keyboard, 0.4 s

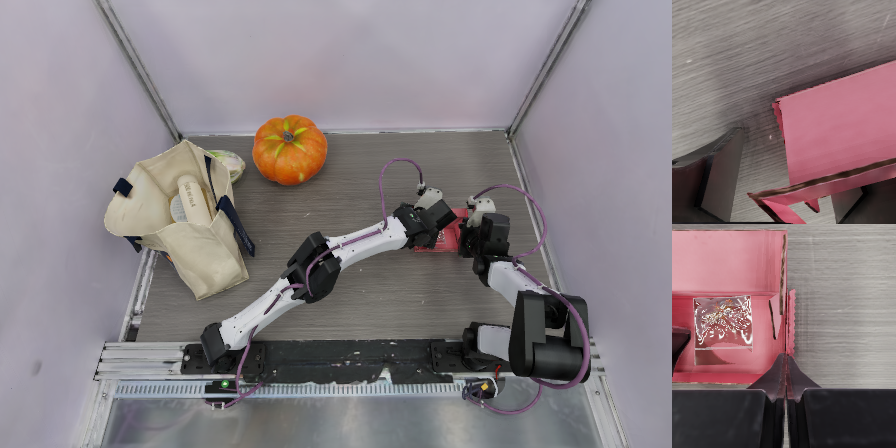R 335 916 475, -2 63 77, 100 1 2, 0. L 207 941 508, 17 77 62, 95 3 -30, 65. Camera 962, -2 87 50, 100 2 0

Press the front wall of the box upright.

L> x1
